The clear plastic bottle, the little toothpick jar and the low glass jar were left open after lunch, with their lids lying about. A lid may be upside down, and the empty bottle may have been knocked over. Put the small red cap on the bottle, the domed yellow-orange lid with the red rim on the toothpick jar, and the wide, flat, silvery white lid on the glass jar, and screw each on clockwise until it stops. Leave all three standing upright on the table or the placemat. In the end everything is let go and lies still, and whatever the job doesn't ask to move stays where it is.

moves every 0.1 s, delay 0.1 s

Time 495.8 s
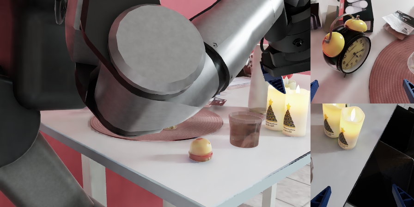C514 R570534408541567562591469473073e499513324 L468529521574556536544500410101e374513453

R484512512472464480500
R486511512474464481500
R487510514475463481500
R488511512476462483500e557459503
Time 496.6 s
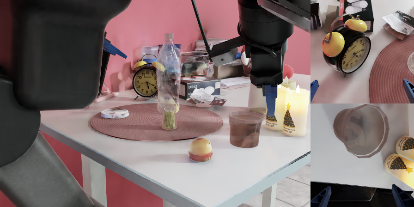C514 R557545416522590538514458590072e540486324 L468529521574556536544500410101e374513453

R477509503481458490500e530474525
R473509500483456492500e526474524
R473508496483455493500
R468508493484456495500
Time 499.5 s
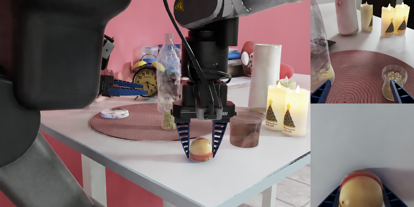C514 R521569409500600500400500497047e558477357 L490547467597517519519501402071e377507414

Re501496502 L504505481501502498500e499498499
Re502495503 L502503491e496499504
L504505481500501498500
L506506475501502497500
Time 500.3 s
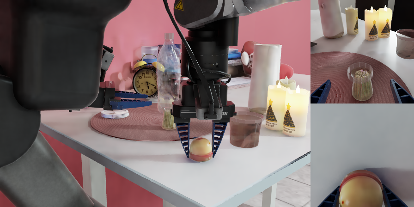C514 R521570409500600500400500497047e558477358 L493550454598511516516500401071e379506410

hold
hold
hold
R500488500 L506509501
R500475500 L512518503
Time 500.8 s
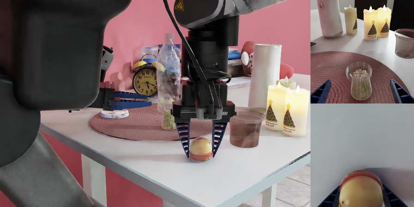C514 R521569408500600500400500497047e558475359 L494551453598511516516500401071e379507412

R496469517501486499490 L521523505
R490469532501473499490 L526526507500499500500e520523516
R483474548502462500490e501480557 L524516506e514518519
R481479556502455500490e495478565 L521507502
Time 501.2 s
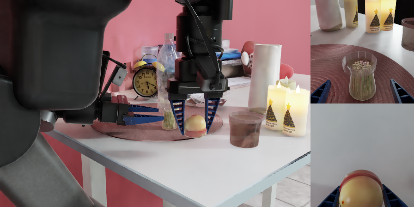C514 R517558416499600499405499470047e559470368 L502561456598511517517500401071e386514416

R482482554502453499490 L515503501
R482483550501453499490 L510501501
R482485544501453499490 L505500501500500500460e497503511
R482485541501454499490e480479543 L502500500500500500460e494502513
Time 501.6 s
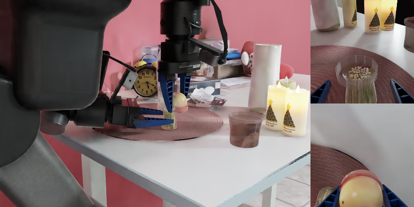C514 R509551436499600499449499414047e555463391 L507562456598511517517500401064e389517419

R482486537501455499490e478477540 L501500498500500500462
R484486538501454499490 L501500499500500500481
R488493529501464499490 L500500500500500500487
R490498522501475499490 L500500500499500500487
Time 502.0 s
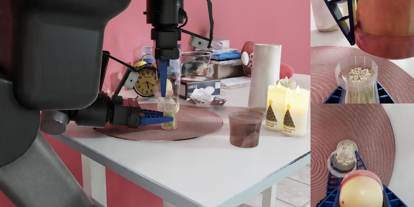C514 R501545450499600499515500401047e547457406 L507562456598511517517501401032e387518422

R495505511500488499490e489490512 L500500500500500500487e496501509
R499509504e494489507 Le495501510
R504506500
R502502500
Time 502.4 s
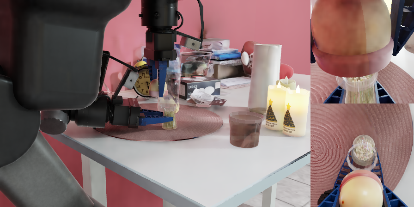C514 R499547455500600500531500405047e543455411 L507562456598511517517501401032e386518424

hold
hold
hold
hold
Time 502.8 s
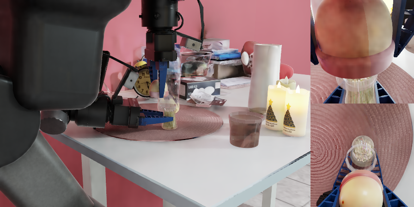C514 R499548454500600500531500405047e543455411 L507562456598511517517501401032e386518424

hold
hold
hold
R506503502
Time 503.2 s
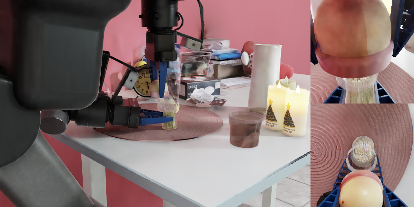C514 R499548455500600500531500405047e543455411 L507562456598511517517501401032e386518424

R512507504
R515510503
R516510502
R510509501
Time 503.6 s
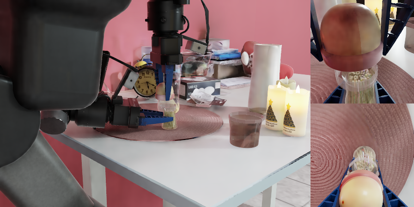C514 R504550456500600500531500405047e543456410 L507562456598511517517501401031e386518424

R504508500e500498500
R500508499e499498502
R500507500
R500507500
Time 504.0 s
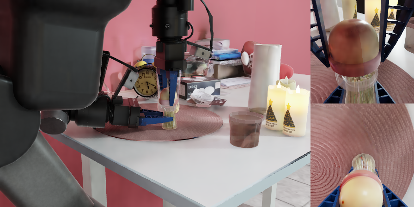C514 R505553456500600500530500405047e543457410 L507562456598511517517501401031e386518424

R500508499
R501505500
R501502501
hold
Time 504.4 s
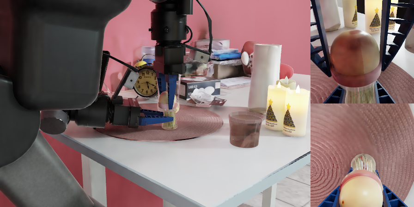C514 R505555456500600500531500405047e543458411 L507562456598511517517501401031e386518425

hold
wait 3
R501500500501514500490
R501501500501528500490
R501501500500531500490
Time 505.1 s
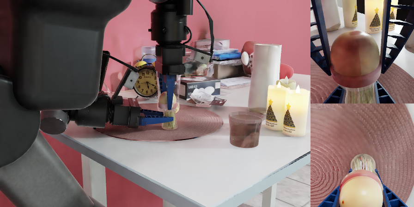C514 R505556456500600500509500400047e543458411 L507562456598511517517501401031e386518425

R501501501500531500490
R501502501500531500490
R501503500500531500490
R501503500500531500490
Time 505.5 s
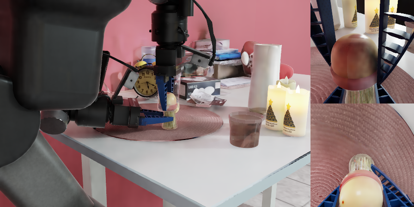C514 R505557457500600500461500408047e544459410 L507562456598511517517501401031e386518425

R501503500500531500490e503509496
R501504500500531500490e503509496
R501504499500531501490
R501502499500531500490
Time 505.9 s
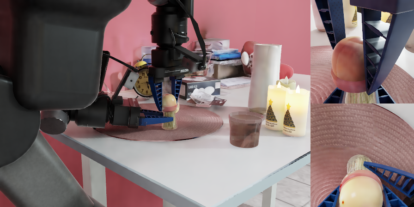C514 R505557457500600500426500432047e544461409 L507562456598511517517501401031e386518425

R501501499500531500490
R501500499500531500490
R501500499500531500490
R501501499500531500490
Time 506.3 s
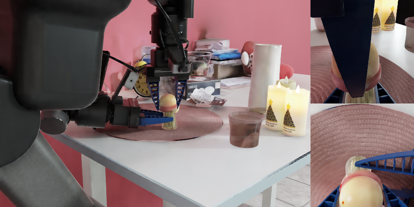C514 R505557457500600501403500475047e545462409 L507562456598511517517501401031e386518425

R500502499500531500490
R500502498500531501490
R500502498500530501490
R500502498500531500490
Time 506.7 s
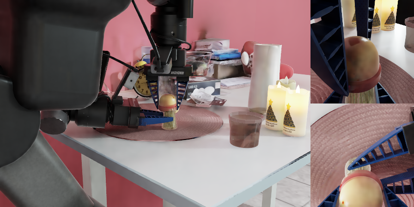C514 R506557457500600501403500523047e545463408 L507562456598511517517501401031e386518425

R500500500500500500490
R500500500500500500490
R500500500500510500490
hold
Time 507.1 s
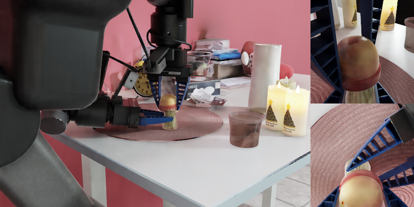C514 R506557457500600502408500539048e545463408 L507562456598511517517501401031e386518425

hold
hold
R499501500500501500490
R500501500500502500490
R500501500500506500490
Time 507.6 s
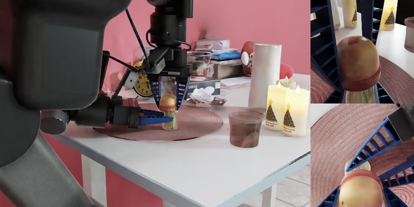C514 R506557457501600502409500541048e545463408 L507562456598511517517501401031e386518425

R499501499500509500490
R499501499500510501490
R499501499500509501490e499495501
R498501499500506501490e499494502
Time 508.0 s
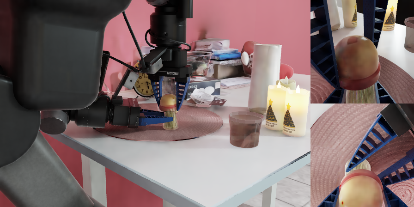C514 R507557457501600502415500553048e545463409 L507562456598511517517501401032e386518425

R498501499
R497501499
R497501499
R497501499
R497501499
R497501499
R497501499
R497501499500500501514 L500500500500500500539
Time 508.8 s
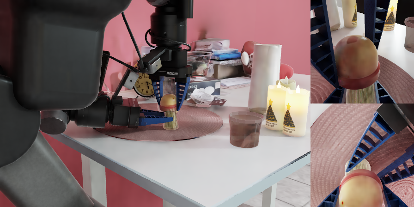C514 R507557457501600502416500554048e545462409 L507562456598511517517501401032e386518425

R497501499500500501513 L500500500500500500539
R498500498499500500509 L500500500500500500528
L500500500500500500508
hold
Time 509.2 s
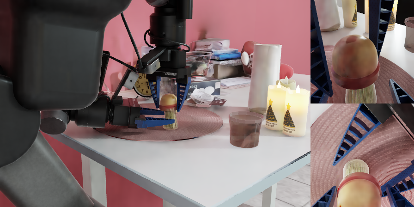C514 R506557457501600502416500554059e544462409 L507562456598511517517501401069e386518424

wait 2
R501497500 L495499499
R501494500 L489498498499500501500
R500478500 L471493499499499504500
R499464501 L457488499498498507500
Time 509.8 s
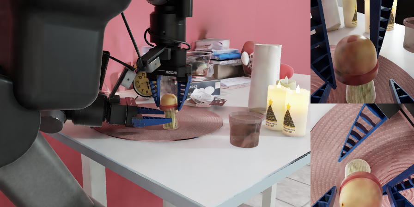C514 R506555456501600501416500554059e545460409 L504561456598512517517500401069e382516425

R505462501501492500540 L462479519496493512532
R511467497501484500540 L473469539494487516532
R522475492501471500527e512477479 L476466543495486514518
R528481489500460500508e514481475 L473473539495487513500
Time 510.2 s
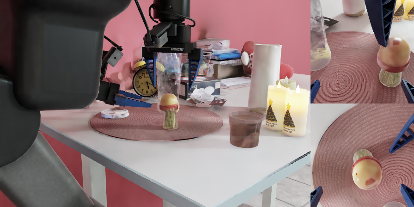C514 R509542455500600501407500536096e548452404 L489552467590532530532498405099e366504433

R534483485500458499500 L461492531496488511500
R534484482500457500500 L452506524497489509500
R534483479500457501500 L448518518497490509500
R533482476500456501500 L454517513499493506500e487471483
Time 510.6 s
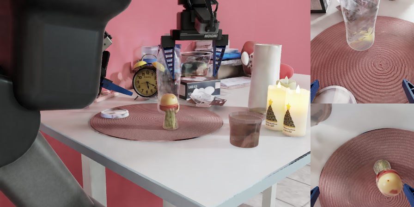C514 R523534449500600501405500470100e554446392 L473550479578547542548498412100e358494439

R533480473500456500500 L466515508500495505500e492480488
R534479470500456500500 L476511505500497504500
R529482474500463500500 L489504503
R524485477500470500500e501487472 L495502502
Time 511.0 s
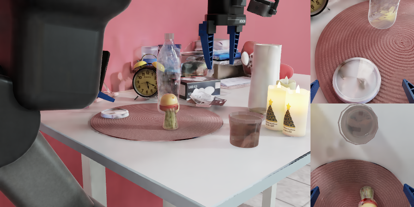C514 R538525436500600500450500414100e558442376 L460555482572552546554499416100e355486433

R516490484500479501500e499487481
R512492491500487500500
R506496497500494500500
R502499499
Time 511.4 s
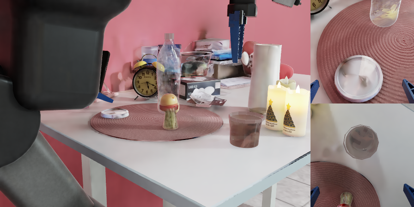C514 R543523431499600499471499404100e558439370 L460555482572552546554500416100e355486433

hold
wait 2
L505513505
L510525510
L514528511499500501500
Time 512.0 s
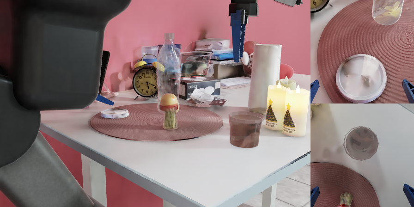C514 R543522431499600499471499404100e558439369 L461559484572552546554500416100e356489434

L516526510e513526517
L513517506
L508511503
L504505500500501500468
